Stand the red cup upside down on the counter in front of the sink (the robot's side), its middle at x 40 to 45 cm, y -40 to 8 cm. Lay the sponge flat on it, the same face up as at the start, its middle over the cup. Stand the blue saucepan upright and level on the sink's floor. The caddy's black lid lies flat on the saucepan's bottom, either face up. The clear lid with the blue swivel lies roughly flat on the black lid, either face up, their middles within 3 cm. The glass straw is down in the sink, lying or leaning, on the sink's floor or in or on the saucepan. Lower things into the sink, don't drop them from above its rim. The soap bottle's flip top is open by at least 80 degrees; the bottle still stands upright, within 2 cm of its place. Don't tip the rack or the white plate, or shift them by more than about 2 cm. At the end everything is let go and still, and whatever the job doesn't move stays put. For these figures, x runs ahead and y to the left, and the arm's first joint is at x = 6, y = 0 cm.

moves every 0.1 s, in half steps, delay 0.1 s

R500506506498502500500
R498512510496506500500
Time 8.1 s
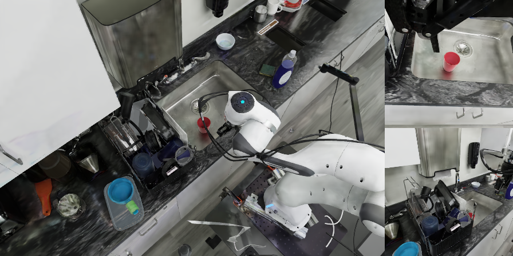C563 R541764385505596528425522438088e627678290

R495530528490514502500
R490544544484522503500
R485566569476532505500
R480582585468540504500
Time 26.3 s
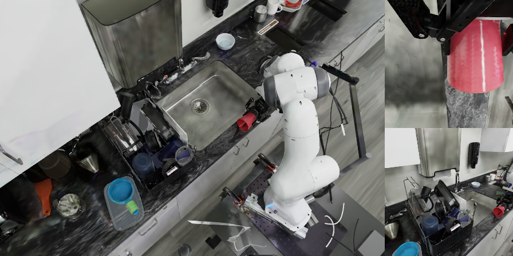C563 R574831430441567455438498578064e585695384

R514436491543498442490
R511436481549498434490
R509442474553500433490
R510450468555500435490
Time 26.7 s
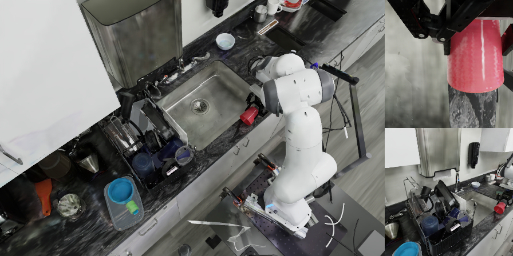C563 R577827436468591474436500577064e581684370

R510462466555498437490
R512470467553498441490
R510478468547498450490
R505484472542498458490
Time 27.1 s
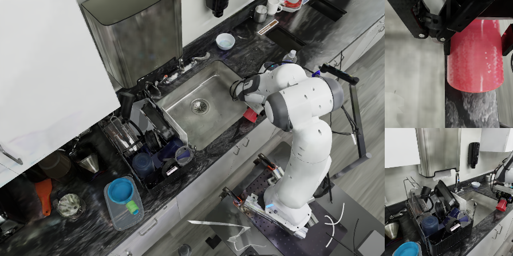C563 R580823437504600501435501576064e579675356

R503488474536498466490
R503492478534500468490
R505496484534500466490
R508502490536498460490
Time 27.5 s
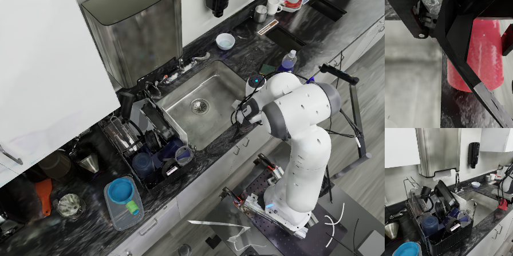C563 R581821436521596519435499576064e571676348

R514504499540498454490
R520504505543496448490
R523502511541496448490
R525498515538496452490
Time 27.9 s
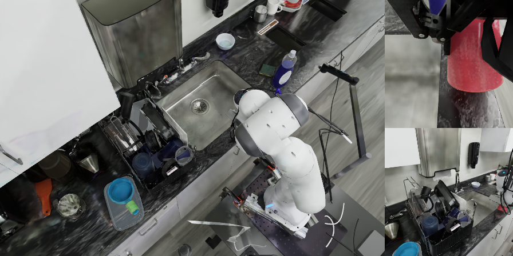C563 R581824435539585534434500575064e551686338

R525502517532498464490
R519510515525498475490
R511516513517498485490
R505516510510500493490
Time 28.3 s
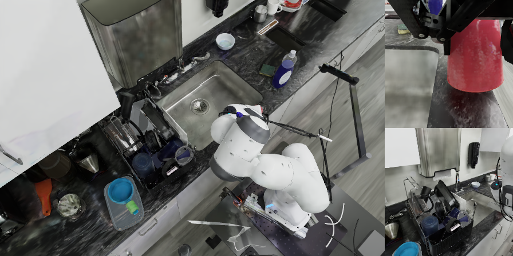C563 R585827436552573545433502575064e534701330

R500508508506500498490
R494502504
R492498502
R492496500
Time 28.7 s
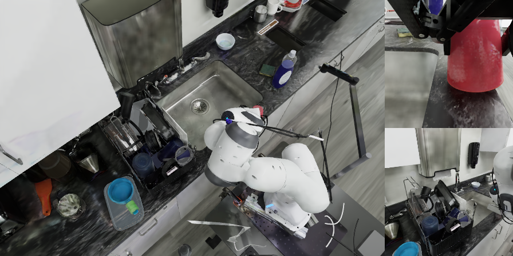C563 R586828437554569547433502574064e530708328

R490496498
R492496498
R492496498
R494496496
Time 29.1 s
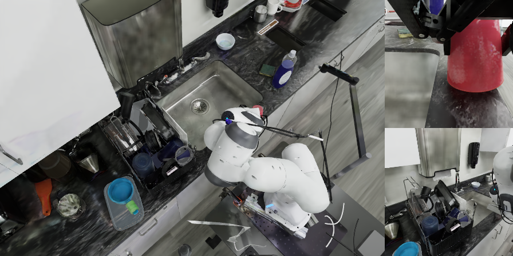C563 R585828438554570548433501574064e530708328

R494498496
R496498496
R498498496
R502498496
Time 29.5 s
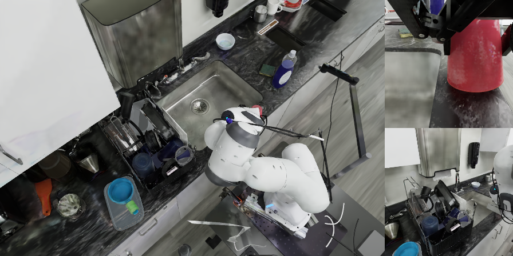C563 R584828438553571547433500575064e530707329

R504498496
R504500494
R504500494
R504500496
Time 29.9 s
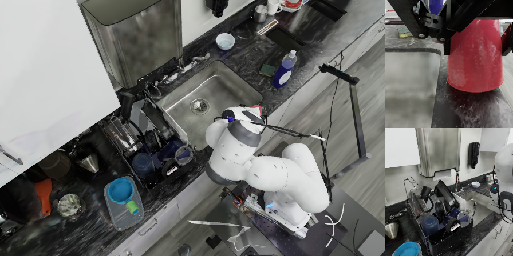C563 R584828437552571547434499575064e531706329

hold
hold
hold
hold
